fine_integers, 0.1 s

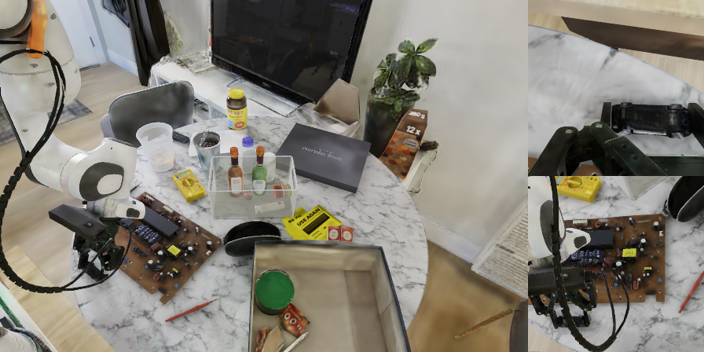R 219 110 17, -58 -9 -81, -15 99 -1, 71. Camera 133 -471 745, 60 42 -68, 59 -80 3
21904,11019,1691,1841,-25129,700,7117

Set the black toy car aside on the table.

21765,10408,1698,2065,-25203,762,3118
